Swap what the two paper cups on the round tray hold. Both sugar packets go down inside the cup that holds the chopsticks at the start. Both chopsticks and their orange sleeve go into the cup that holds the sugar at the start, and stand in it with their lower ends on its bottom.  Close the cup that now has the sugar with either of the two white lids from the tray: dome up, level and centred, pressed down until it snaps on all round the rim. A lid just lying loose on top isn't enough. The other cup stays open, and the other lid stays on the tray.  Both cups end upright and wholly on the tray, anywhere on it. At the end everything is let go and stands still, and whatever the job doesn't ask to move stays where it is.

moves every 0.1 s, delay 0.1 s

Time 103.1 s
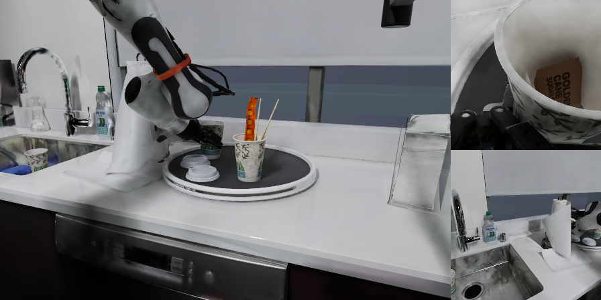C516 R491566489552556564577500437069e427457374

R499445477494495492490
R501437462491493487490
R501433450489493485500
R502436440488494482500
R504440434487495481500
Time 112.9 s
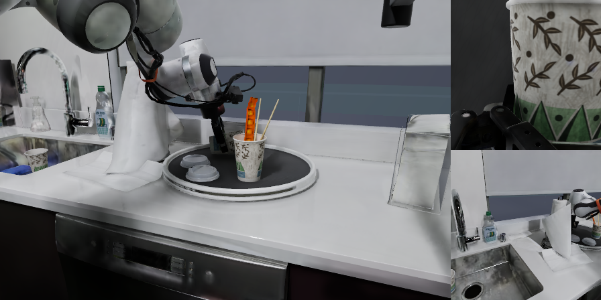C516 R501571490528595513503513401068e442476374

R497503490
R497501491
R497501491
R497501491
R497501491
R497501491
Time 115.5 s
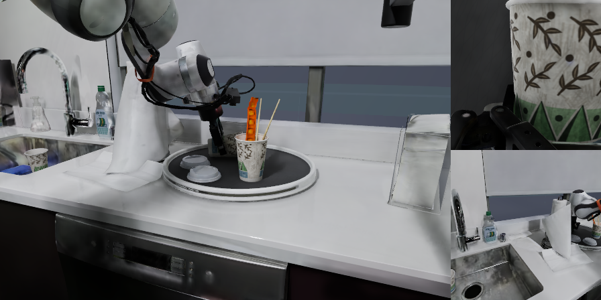C516 R500572487530595511501512401068e441473373

hold
hold
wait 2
R501500501500500500515
R501500501500500500515
R501500501500500500515
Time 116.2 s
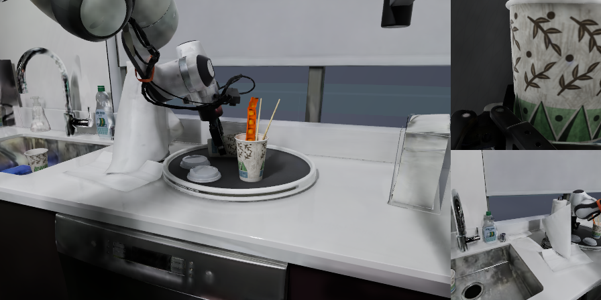C516 R499572487529595511501512401072e441473373

R501499501500500500508
R501499501501499504500
R500500501501499508500
R499501500501498515500
R499501498501497519500
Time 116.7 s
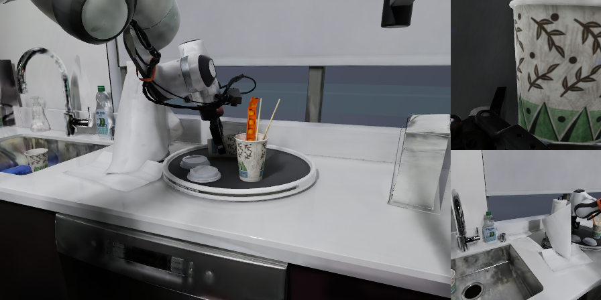C516 R499572488525596513501513401083e442474373

R498501498501497522500
R497500499501497523500
R495500501501496523500
R494500502501496523500
R493500504501496523500
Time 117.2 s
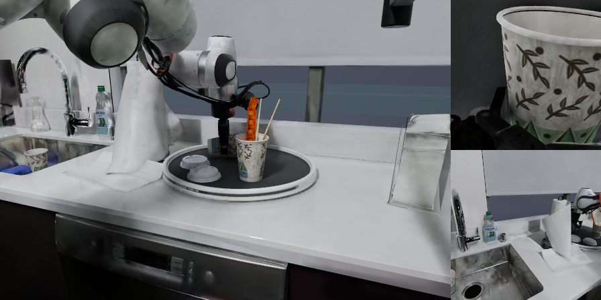C516 R499571486496599516501516401083e447483371

R493500504501496522500
R495500505501497515500
R495501507500498509500
R493501508499498504500
R491498507
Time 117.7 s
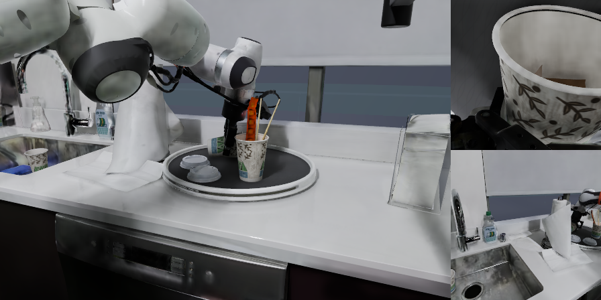C516 R500572485479596518501518402083e448492374

R491496506
R493495504
R495496502
R498498501
hold
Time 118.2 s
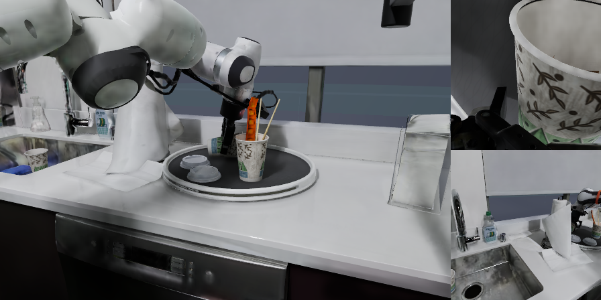C516 R498571487477596517502517402083e446495377

R501502498
R502503498
R501502498
hold
hold
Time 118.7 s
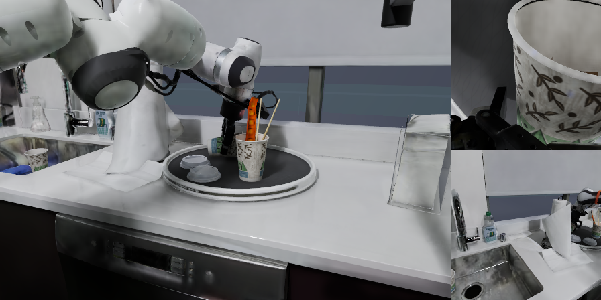C516 R498571487477596516502517401083e445496378

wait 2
R499499500500503500500
R499499499500506500500
R499499499500506500474
R499499498500505499474
R500498496500504499477
R500497496500503499486
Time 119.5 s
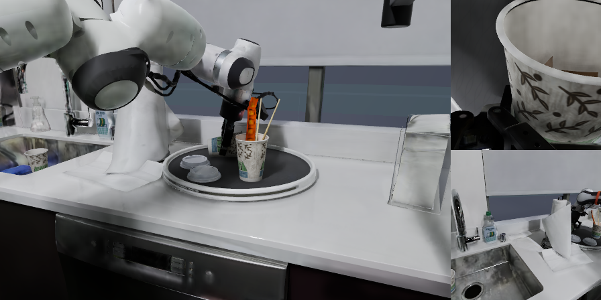C516 R498572488477596517498517402069e445495377

R494485497499502499488
R488473498499501499488
R484460494495496495488
R482452491492491491490
R482447483488488488490
